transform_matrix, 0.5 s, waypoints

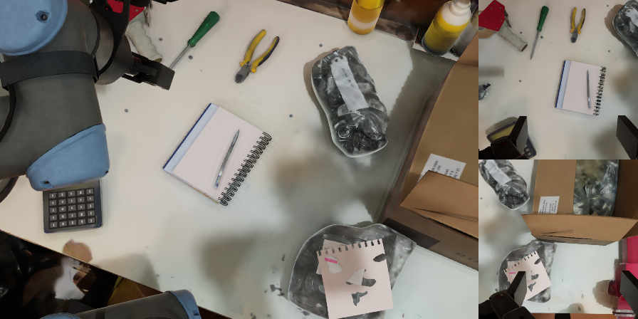R 349 -274 490, 37 1 -93, 0 -100 -1, 88. L 395 295 470, 39 0 -92, 0 -100 0, 82. Camera 70 14 1135, 35 13 -93, 35 -94 0
right matrix: 0.929 0.005 0.369 0.349 0.001 -1.000 0.010 -0.274 0.369 -0.009 -0.929 0.490; gripper: 0.088
left matrix: 0.920 -0.004 0.392 0.395 -0.004 -1.000 -0.001 0.295 0.392 -0.001 -0.920 0.470; gripper: 0.082

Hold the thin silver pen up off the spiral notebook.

right matrix: 0.989 0.041 0.140 0.319 0.040 -0.999 0.007 -0.194 0.140 -0.001 -0.990 0.369
left matrix: 0.976 0.001 0.216 0.432 0.002 -1.000 -0.001 0.249 0.216 0.001 -0.976 0.332; gripper: 0.073
